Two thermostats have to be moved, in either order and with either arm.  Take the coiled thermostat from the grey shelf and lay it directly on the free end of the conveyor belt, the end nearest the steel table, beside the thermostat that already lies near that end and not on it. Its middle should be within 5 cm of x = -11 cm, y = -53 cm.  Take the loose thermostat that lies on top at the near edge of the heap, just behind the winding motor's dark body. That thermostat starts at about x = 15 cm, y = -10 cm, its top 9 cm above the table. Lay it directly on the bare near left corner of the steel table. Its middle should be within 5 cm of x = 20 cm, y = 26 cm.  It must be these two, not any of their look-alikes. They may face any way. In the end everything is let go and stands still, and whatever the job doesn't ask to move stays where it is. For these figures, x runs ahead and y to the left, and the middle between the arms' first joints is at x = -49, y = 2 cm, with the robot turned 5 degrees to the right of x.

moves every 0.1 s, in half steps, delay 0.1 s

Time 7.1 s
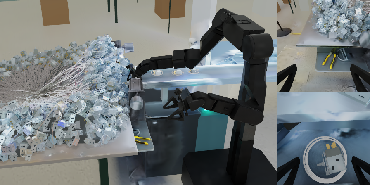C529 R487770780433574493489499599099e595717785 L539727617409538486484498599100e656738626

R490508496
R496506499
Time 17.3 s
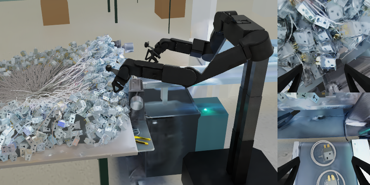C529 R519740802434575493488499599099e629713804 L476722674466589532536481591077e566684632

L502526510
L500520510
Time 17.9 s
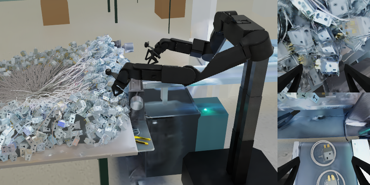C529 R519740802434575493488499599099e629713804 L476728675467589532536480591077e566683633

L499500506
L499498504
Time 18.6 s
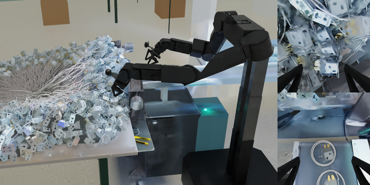C529 R519740802434575493488499599099e629713804 L476729676467589532536481591077e565682634

hold
hold
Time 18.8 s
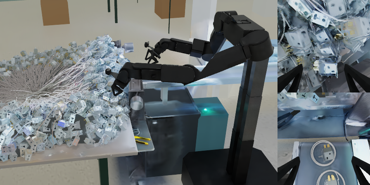C529 R519740802434575493488499599099e629713804 L476729676468589531536481591077e565682634

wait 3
L503514505
L505524509
L509526509
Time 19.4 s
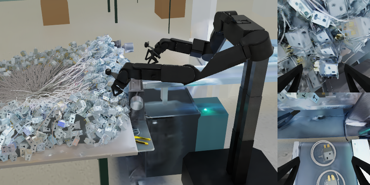C529 R519740802434575493488499599099e629713804 L475729677466589531536482591077e565682635

L511530508
L511532506
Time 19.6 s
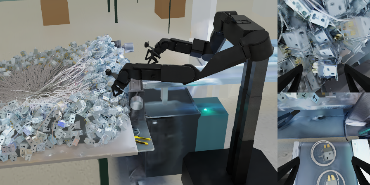C529 R519740802434575493488499599099e629713804 L475730677466589531537482591077e565682635

L515538504
L515538506
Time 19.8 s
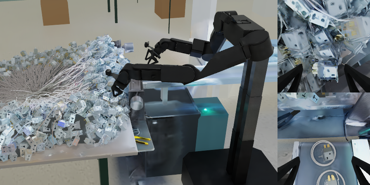C529 R519740802434575493488499599099e629713804 L475732678466589531536482591077e565682636

L514534504
L514532504
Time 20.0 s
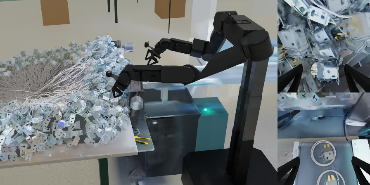C529 R519740802434575493488499599099e629713804 L476733678466589531536482591077e566683636

L512534504
L514530504
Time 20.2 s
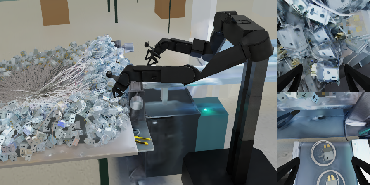C529 R519740802434575493488499599099e629713804 L476734678466589531537482591077e566683636

L514524502
L508516503e501504496
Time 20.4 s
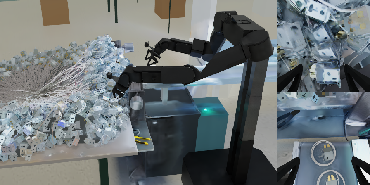C529 R519740802434575493488499599099e629713804 L476736678467589531536482591077e566683636

L506514501
L505512495
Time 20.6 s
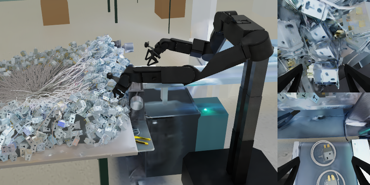C529 R519740802434575493488499599099e629713804 L477736679467589532537481591077e566683636

L505510495
L504508499
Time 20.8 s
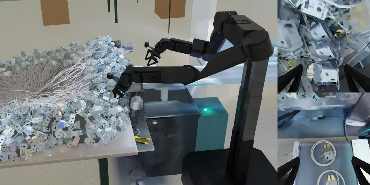C529 R519740802434575493488499599099e629713804 L477737679467589531537482591077e566683636

L502506500
hold
